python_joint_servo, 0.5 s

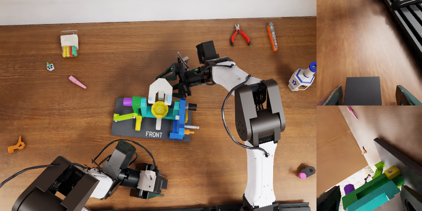R joints 12 134 92 -31 -71 42, 428 -2 81, -9 95 -30, -38 -31 -87, 63. L joints -34 93 10 25 53 53, 102 15 18, -19 -84 -50, -98 22 0, 56. Camera 33 35 906, 36 -2 -93, -4 -100 1
right.servo_j([0.205, 2.347, 1.613, -0.540, -1.242, 0.726])
right.gripper.move(0.063)
left.servo_j([-0.601, 1.627, 0.178, 0.443, 0.927, 0.928])
left.gripper.move(0.056)

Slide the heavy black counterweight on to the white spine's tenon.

right.gripper.move(0.064)
left.servo_j([-0.603, 1.620, 0.185, 0.437, 0.900, 0.916])
